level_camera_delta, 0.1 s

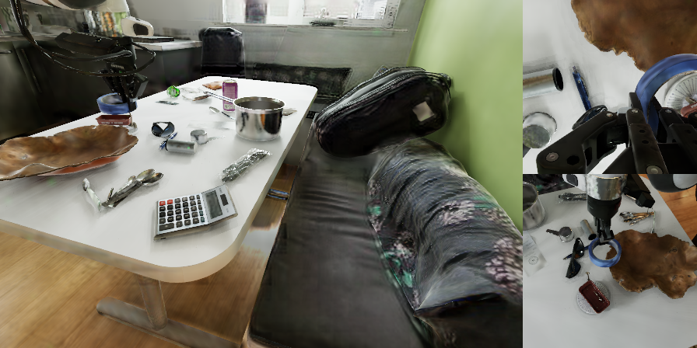R -344 197 679, -5 99 12, -94 -8 33, 12. Camera 319, 2 50 86, 100 -4 0

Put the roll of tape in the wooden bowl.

R463505423505494499489
